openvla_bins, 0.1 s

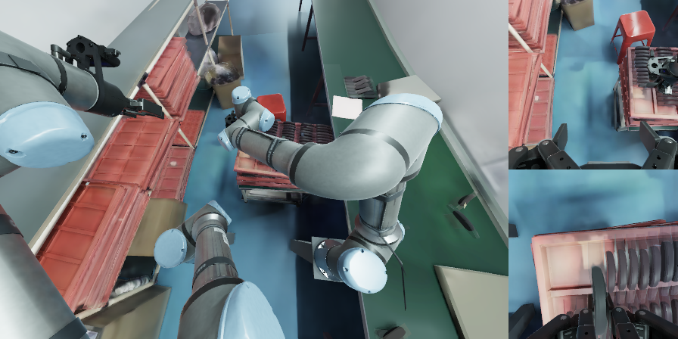R -34 -164 842, 6 40 91, 20 -90 38, 17. L -323 -167 450, 7 -8 99, 100 7 -7, 88. Camera 1009, -5 -40 -92

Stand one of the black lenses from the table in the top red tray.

128 128 128 128 128 128 1 128 128 128 128 128 128 255
